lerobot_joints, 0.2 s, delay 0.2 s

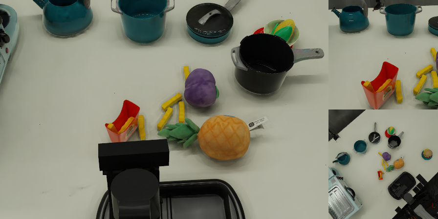R joints 13 108 48 42 -6 2, 480 125 100, 91 30 -30, 30 -95 -6, 26. Camera 147 3 755, 57 11 -81, 18 -98 0
{"j1.pos": 12.5, "j2.pos": 108.2, "j3.pos": 48.3, "j4.pos": 42.3, "j5.pos": -5.5, "j6.pos": 1.8, "grip.pos": 35}

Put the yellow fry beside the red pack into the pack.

{"j1.pos": 13.0, "j2.pos": 113.7, "j3.pos": 50.5, "j4.pos": 45.5, "j5.pos": -5.4, "j6.pos": 2.3, "grip.pos": 35}
